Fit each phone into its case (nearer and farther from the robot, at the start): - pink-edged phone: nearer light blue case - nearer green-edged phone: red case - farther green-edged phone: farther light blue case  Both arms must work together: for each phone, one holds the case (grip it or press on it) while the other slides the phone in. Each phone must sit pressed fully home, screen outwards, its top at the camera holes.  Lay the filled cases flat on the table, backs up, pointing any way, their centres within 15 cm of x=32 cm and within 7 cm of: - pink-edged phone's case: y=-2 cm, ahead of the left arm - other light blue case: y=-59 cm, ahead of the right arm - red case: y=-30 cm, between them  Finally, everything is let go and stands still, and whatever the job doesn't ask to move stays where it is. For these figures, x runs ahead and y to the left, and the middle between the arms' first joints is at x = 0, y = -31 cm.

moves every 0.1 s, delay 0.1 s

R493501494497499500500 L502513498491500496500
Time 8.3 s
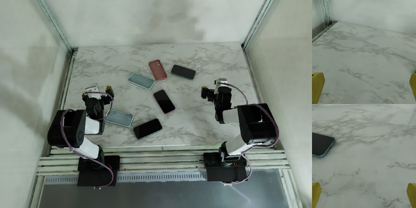C563 R579728392506545589600499494093 L421716386485522596598489518093

R486502489494498500500 L504526496481501491500
R467503479491494499500 L507530496473500483500
R450502472490490499500 L510525499470499477500
R438505466489487499500 L511524497468497473500
R437509464488487498500 L511529490465495472500
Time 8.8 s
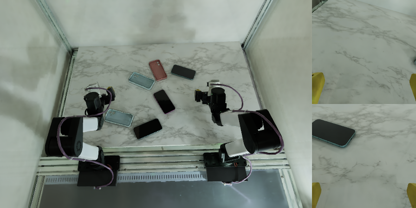C563 R565727387495550586600498506093 L422722386489544589596480521093

R437510464488487497500 L512532480463492471500
R436507467489488497500 L513528475464490471500
R434501472492488497500 L513524469464487472500
R432500474493487497500 L513522465463485472500
R439504477493489497500 L513521458461483473500
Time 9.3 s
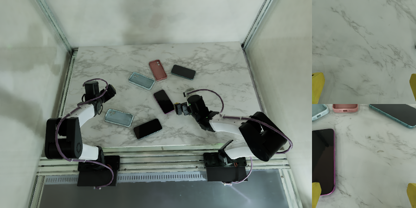C563 R534730372474561575594498534093 L425729383501576565583463542093

R445507479494490496500 L513520453460481474500
R464502489497495498500 L514514448459479475500
R479498496499498499500 L516510445458477476500
R493497502 L517504442457475478500
R498497503 L518500438456474479500
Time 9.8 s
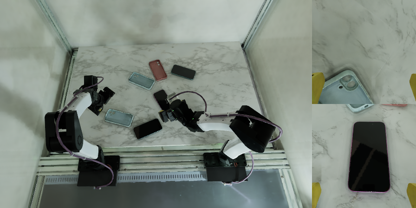C563 R515732365464566566587498549093 L429733371514594531558467574093

R499498503 L517495439458474482500
R499498503 L516491442459474484500
R499498503 L512491456468480488500
R499498504 L509492469477486491500
R499498503 L506494478485492494500
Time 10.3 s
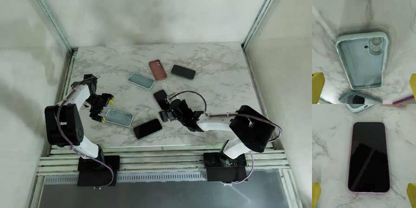C563 R515732365465566567588498548093 L432732358527596500532491595093

R499498502 L505495484490495496500
L504495488492497496500
L504496489493497497500
L504496489493497497500
L503497490493498497500
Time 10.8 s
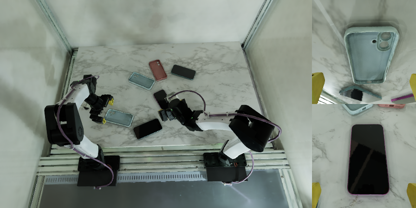C563 R515731366466566567588497547093 L433732356530595496527496596093

L502498492495499498500
L501499494496500499500
L501499496
hold
hold
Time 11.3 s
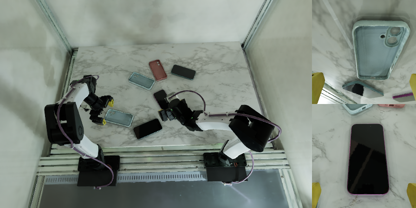C563 R515731366466566567588497547093 L434731353532594491526501597093

hold
hold
R492502509503498503500 L499503509502501500500
R485504519505497506500 L498505517504501500500
R488515524503498504500 L497517521504501500500
R493520526501499502500 L496528524505501501500
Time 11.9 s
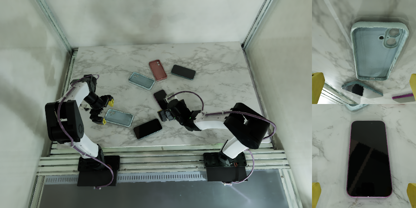C563 R514735367467567567588497547093 L434732355532594490526502597093

R495509520502499502500 L497525516504501500500
R494499512503498503500 L498518508503501500500
R493491507504497504500 L498509503503501500500
R493491506504497504500 L499507500
R494492505503497504500 L499507499
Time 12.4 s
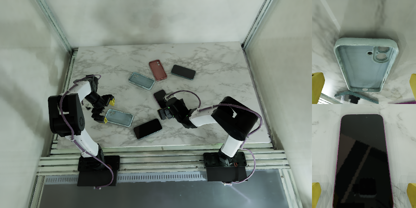C563 R514741372469568566589496545093 L433738358532594490525501597093

R494492505503497504500 L499506499
R492496508504498505500 L499506498
R490500511505498505500 L499506498
R494513508502499502500 L499512503503501500500
R500523504499500499500 L499517509505501501500
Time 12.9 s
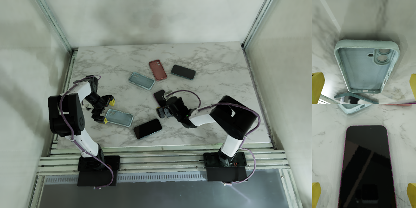C563 R512740374465564568588498547093 L433739358532594491525501597093

R501517502 L499520505503501500500
R501508501 L500520499500501500500
L500513497
L500506499
R501503499 L500501502
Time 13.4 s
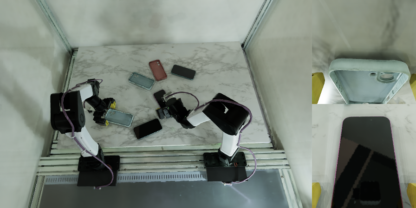C563 R511745375465565568588498547093 L433745358532594490525501597093

R502503499 L500500502
R502503499 L500500501
R502503499
R502504499
R502503498
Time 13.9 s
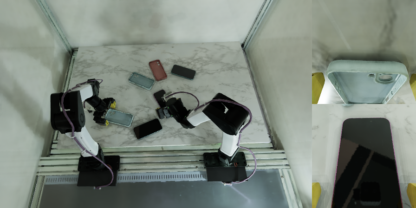C563 R511745375465565568588498547093 L433746358532594491525501597093

R502502498
R501501499
R501501499
R501501499
R501501499
R501501499
R501501499
R501501499
R501501499
R501501499
R501501499
hold
R501501499500500499465 L499500500500500500476
R501501499500500499465 L499500500500500500476
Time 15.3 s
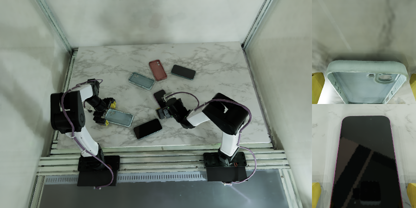C563 R512745375465565568588498547085 L433746358532594491526500597088

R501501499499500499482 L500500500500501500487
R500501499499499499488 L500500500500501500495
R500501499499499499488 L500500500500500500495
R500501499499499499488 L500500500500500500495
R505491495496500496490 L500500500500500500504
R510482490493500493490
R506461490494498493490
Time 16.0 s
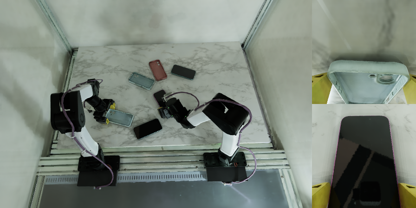C563 R512745374467566567588497547071 L433746358532594491526500597075

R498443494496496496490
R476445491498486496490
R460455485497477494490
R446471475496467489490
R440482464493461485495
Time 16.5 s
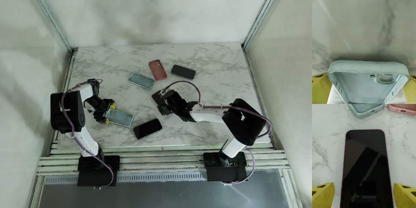C563 R507729371464572559581493558061 L433746358532594491526500597075

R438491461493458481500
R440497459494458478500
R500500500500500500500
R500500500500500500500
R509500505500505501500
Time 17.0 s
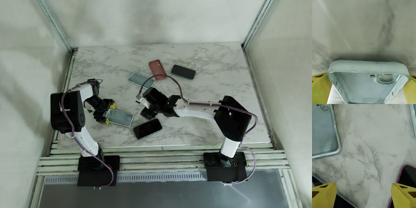C563 R487726361455580539552487585058 L433746358532594491526500597075

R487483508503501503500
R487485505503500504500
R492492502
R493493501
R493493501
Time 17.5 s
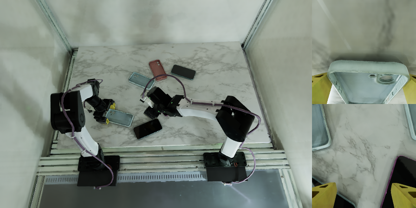C563 R489726363455580541554488583058 L433746358532594491526500597075

R496488508504506508535
R499484516507512515535
R522486522510522523518
R547490525512530528500
R559495520510530524500
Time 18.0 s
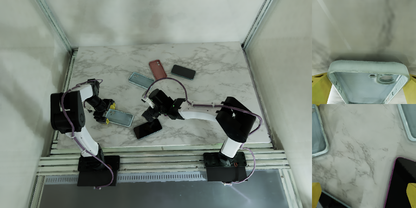C563 R492727364453574547562490578092 L433746358532594491526500597075

R556495519510527520500
R534492513508518514500
R520493508505511509500
R508488508504507507500
R505488507504505506500
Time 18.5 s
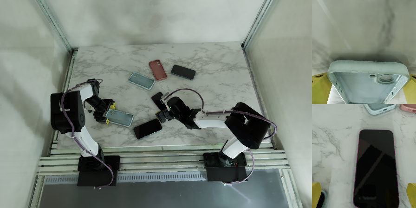C563 R509732366457567561579495561092 L433746358532594491526500597075

R506489506504505505500
R507490505503504504500
R507491505503504504500
R507491504503504504500
R505493504502503503500
